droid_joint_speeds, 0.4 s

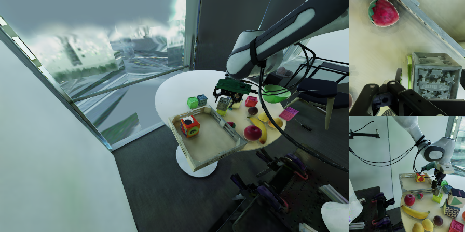R joints 8 23 -14 -119 11 140 52, 586 -68 91, 0 0 -100, 87 50 0, 80. Camera 311 446 516, 59 -37 -72, -54 -84 -1

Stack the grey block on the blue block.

[-0.01, 0.00, 0.01, 0.00, 0.00, 0.00, 0.00, 0.08]
